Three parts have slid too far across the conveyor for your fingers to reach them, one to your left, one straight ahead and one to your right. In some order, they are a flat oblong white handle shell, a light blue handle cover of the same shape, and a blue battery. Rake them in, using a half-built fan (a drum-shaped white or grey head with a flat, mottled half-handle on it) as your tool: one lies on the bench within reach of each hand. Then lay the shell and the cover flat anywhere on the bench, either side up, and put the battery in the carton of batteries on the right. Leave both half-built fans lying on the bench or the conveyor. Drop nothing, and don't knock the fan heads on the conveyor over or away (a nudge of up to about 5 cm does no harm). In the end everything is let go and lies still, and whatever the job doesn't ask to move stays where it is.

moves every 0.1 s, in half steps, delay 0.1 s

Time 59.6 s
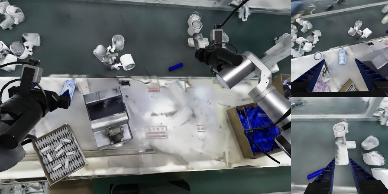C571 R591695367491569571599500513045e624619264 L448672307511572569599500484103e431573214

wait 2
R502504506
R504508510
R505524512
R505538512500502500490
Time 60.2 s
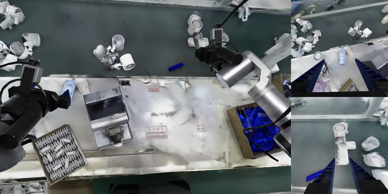C571 R592696369491569572599500513045e622618265 L448672307511572569599500484103e431573214

R508540503
R509534498
R519520494
R526508490
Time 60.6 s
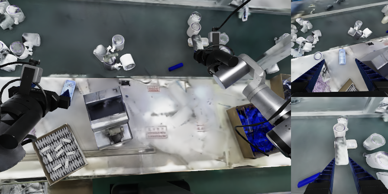C571 R593703370491569572599500512045e619618266 L448672307511572569599500484103e431573214

R534502484
R534502475
R530502458
R526502451
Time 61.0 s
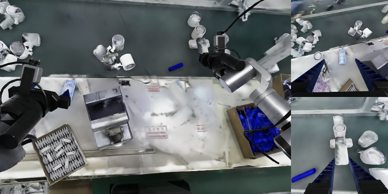C571 R600702365492569572599500512045e626620262 L448672307511572569599500484103e431573214

R514504461
R510502469
R510500469
R513502470
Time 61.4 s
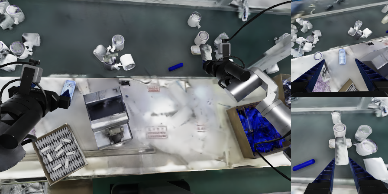C571 R603703359491569572599500512045e632623255 L448672307511572569599500484103e431573214

R510500478
R508500482
R507500486
R507502486
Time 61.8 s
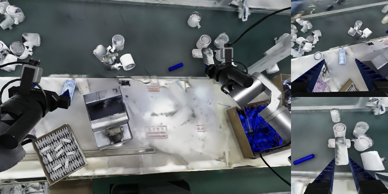C571 R604703354491569572599500512045e636624251 L448672307511572569599500484103e431573214

R508500488
R510502484
R507502486
R505502493
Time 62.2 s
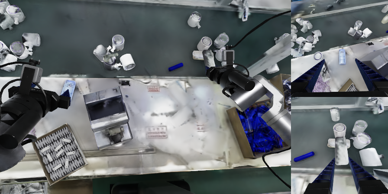C571 R605703352491569572599500512045e638624249 L448672307511572569599500484103e431573214

hold
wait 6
R493500495
R486500493
R470502487
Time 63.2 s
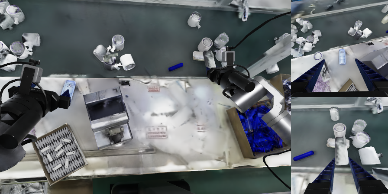C571 R605703351492569572599500512045e637625248 L448672307511572569599500484103e431573214

R459502483
R456502475
R461500471
R470502460
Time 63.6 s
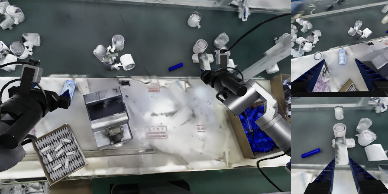C571 R598703346492569572599499512045e635628244 L448672307511572569599500484103e431573214

R477500453
R483504448
R483502448
R484502445
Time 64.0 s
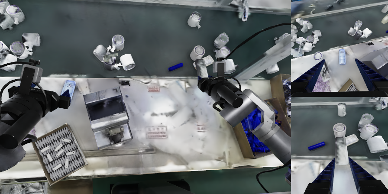C571 R595703337492569572599499512045e636630237 L448672307511572569599500484103e431573214

R482502446
R483500451
R484498458
R487480474499492501490
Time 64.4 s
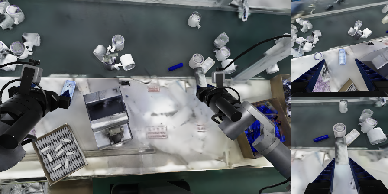C571 R592702327492569572599499512045e638631230 L448672307511572569599500484103e431573214

R487462485500486500490
R476456479503478500490e531488486
R454464457503472503490
R449482449503476503490
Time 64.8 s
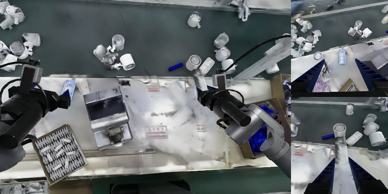C571 R588695321481569570597500526045e642629227 L448672307511572569599500484103e431573214

R447498446503478500490
R445504444501478501490
R470504466501486501490
R467504468501484501490
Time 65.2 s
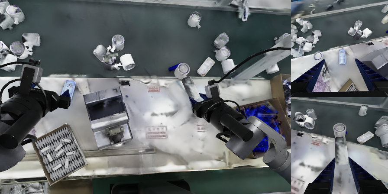C571 R579694313472567568592500538045e644628223 L448672307511572569599500484103e431573214

R453506456501478501490
R448506453501476501490
R452508457500476500490
R454506463500476500490
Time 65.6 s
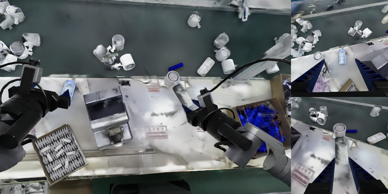C571 R570696304461567563585499553045e646628222 L448672307511572569599500484103e431573214

R459504469501480501490
R469504477501486501490
R477510480500488500490
R481510485500490500490
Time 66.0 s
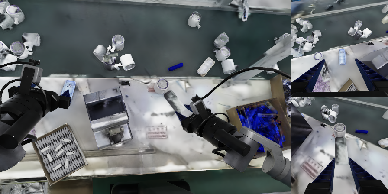C571 R563697299453566559578500563045e646627223 L448672307511572569599500484103e431573214

R484510488500492500490
R485508489500492500490
R485508489500492500490
R488506489501494501490
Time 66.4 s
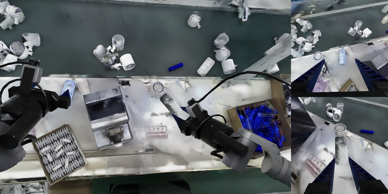C571 R560698297450566556575499567045e646627224 L448672307511572569599500484103e431573214

R493510493
R496516496
R495512497
R496504496499498501520
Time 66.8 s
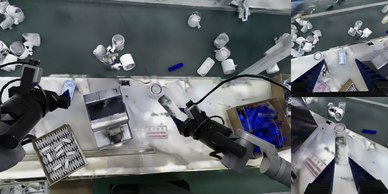C571 R560700296449566556574499567045e646627224 L448672307511572569599500484103e431573214

R496502496499498501520
R499502499500498500516
hold
hold
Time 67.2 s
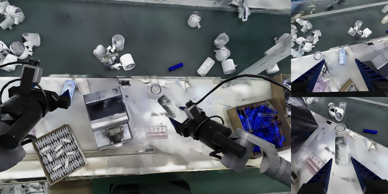C571 R559700296449565556573500568063e646627225 L448672307511572569599500484103e431573214

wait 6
R500484500
R500468500
R502444509500506500516
R510432518500510500516
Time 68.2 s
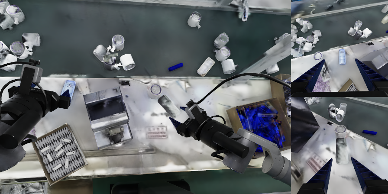C571 R560695296450566556574500567070e647626225 L448672307511572569599500484103e431573214

R522448537499520501509
R538470552496530501500
R540484558494534500500
R542490559494534500500
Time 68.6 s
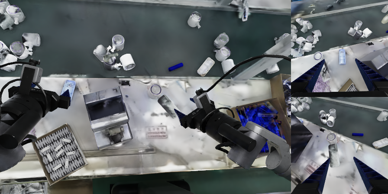C571 R566688305461568562586502552079e646627226 L448672307511572569599500484103e431573214

R527494540497522500500
R531496542499522499500
R538498552497530500500
R529496541497522500500
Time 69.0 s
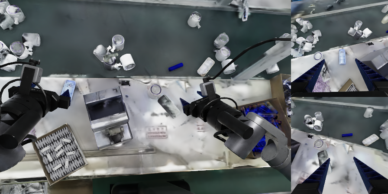C571 R573687314474570566594503534079e641629228 L448672307511572569599500484103e431573214

R530496540497524500500
R539496551494532500500e461516513
R529494539497522500500
R532498539497522500500
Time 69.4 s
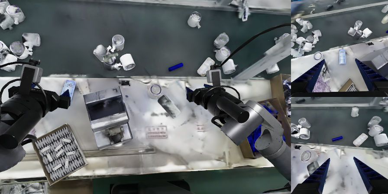C571 R579686323485572568598503518079e635631232 L448672307511572569599500484103e431573214

R541502549494532500500
R529496541497524500500
R527508537497522500500
R540520545496532498500
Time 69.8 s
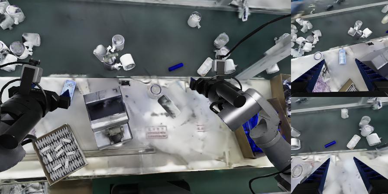C571 R586687331497574567600504500079e629632237 L448672307511572569599500484103e431573214

R529512533497522500500
R525520531497522500500
R536530543494532500500
R523520533496522498500e486486544
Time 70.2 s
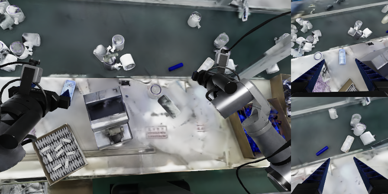C571 R592692339511576564598503480079e623632243 L448672307511572569599500484103e431573214

R528520531496522498500e490482546
R533528537496524498500
R526520533497522500500
R523516525497518500500
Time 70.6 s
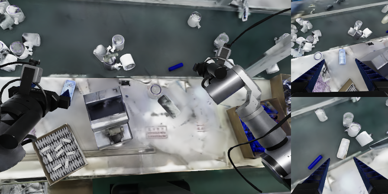C571 R598696345520577560594502466079e619629251 L448672307511572569599500484103e431573214

R518516524497516500500e485478540
R516514521497516500500e490476540
R515510516497510497500
R511508512499508499500
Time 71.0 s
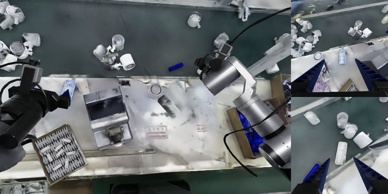C571 R601699350527578556590501455079e615625258 L448672307511572569599500484103e431573214

R505508509499508501500
R506506510499508501500
R506506510500508500500
R505506509500506500500e496480522
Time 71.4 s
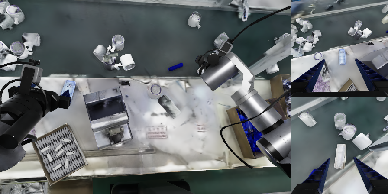C571 R603701352531579554587500450079e612622263 L448672307511572569599500484103e431573214

R507506507499506499500e500480524
R509500508
hold
R496502498
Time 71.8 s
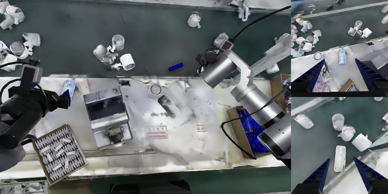C571 R605701354533578553585499448079e612620266 L448672307511572569599500484103e431573214

R496502498
R496500498
hold
hold
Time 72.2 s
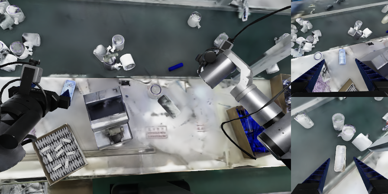C571 R604701353533579553585500448079e611619266 L448672307511572569599500484103e431573214

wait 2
R501510501
R501520504
R501524504
R501522504
R503520503
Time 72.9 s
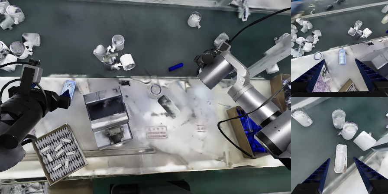C571 R604706354532579552585500448079e608618267 L448672307511572569599500484103e431573214

R504514504
R504512504e492488512
R501508504e496488511
R505506506
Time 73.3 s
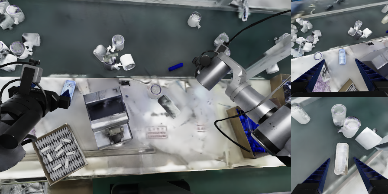C571 R603709354532579552585500447079e605617268 L448672307511572569599500484103e431573214

R507510505
R501510501
R501504501500500500460
R501500501500498500460
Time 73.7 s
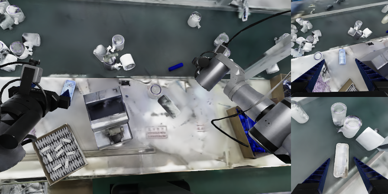C571 R604711355533579552585500448065e602615270 L448672307511572569599500484103e431573214

R501500501500500500460
R504500502500500500460
R503500500500500500460
R503500500500500500460
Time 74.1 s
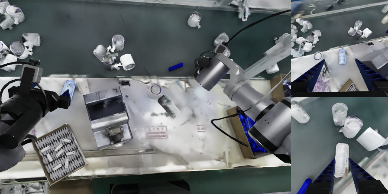C571 R604711355532579553586500448043e602615270 L448672307511572569599500484103e431573214

R501500499500500500460
hold
hold
hold
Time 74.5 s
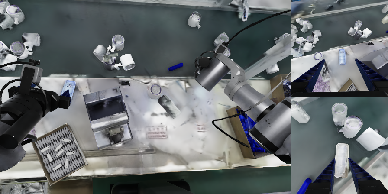C571 R604711355532579553586500448043e604615269 L448672307511572569599500484103e431573214

hold
R500490500500496500490
R501478499500490500490
R496462493501478501490
R490450485501468501490
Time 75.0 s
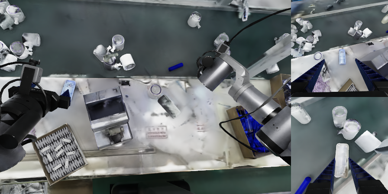C571 R605706354528579555589499455043e613618266 L448672307511572569599500484103e431573214

R484462461501464501490
R478478442500462503490
R480494427499464501490
R483494430501466501490
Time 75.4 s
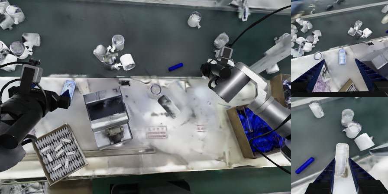C571 R603701344513579560598499480043e632622257 L448672307511572569599500484103e431573214

R485498449501476501490
R489500454500480503490
R488500450501478501490
R492504448500482500490
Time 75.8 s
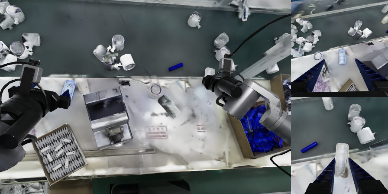C571 R602701332502579562600500496043e642622249 L448672307511572569599500484103e431573214

R490502471499488501490
R494504481500494500490
R496508480501496501490
R494512476500496500490
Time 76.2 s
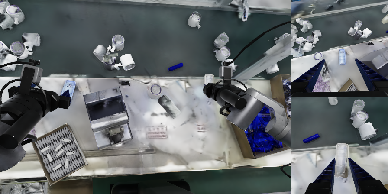C571 R600703327498579561600500502043e646622245 L448672307511572569599500484103e431573214

R498508480500496500490
R497506484
R499506487
R496502493
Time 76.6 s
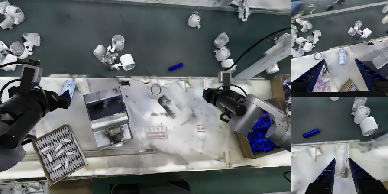C571 R601704323498579561600500504043e647622242 L448672307511572569599500484103e431573214

R496506493
R496508496
R495510494
R497504497500498500517
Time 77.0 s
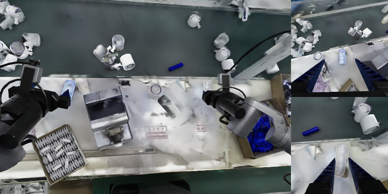C571 R600706322498579561600500504043e647623241 L448672307511572569599500484103e431573214

R497500500500498500517
R499500501501498501514
hold
hold
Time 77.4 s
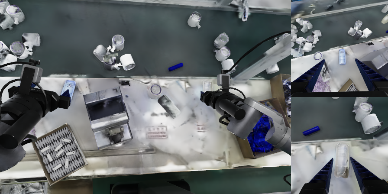C571 R600706322497579561600500505058e647622241 L448672307511572569599500484103e431573214

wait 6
R499484501500496500500
R497470505500492500500
R474458525500486500537
R455454540500480500537
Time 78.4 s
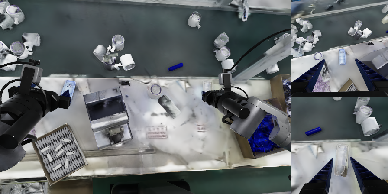C571 R599702324493579561599500511072e648620244 L448672307511572569599500484103e431573214

R445466549503478500523
R445484549501482499505
R441494544500484500500
R461494529501490501500
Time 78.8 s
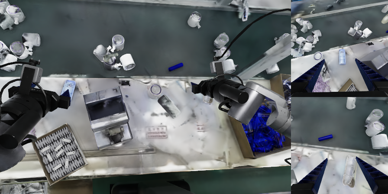C571 R588697332486579560597500524095e645618252 L448672307511572569599500484103e431573214

R464500529500490500500
R451504538497486500500
R440500550501484501500
R467500532500490500500e468500521
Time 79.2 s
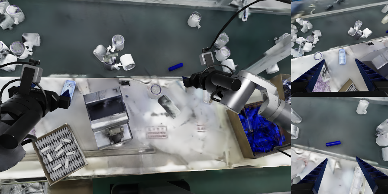C571 R578697341479579558594500535095e637617260 L448672307511572569599500484103e431573214

R473508524500492500500
R467512529500492500500
R466510528500490500500
R473506524500492500500
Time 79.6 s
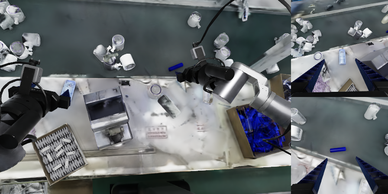C571 R572699345475579556592500540095e631617264 L448672307511572569599500484103e431573214

R482506519500494500500
R482504513
R485504510500496500500
R484504509
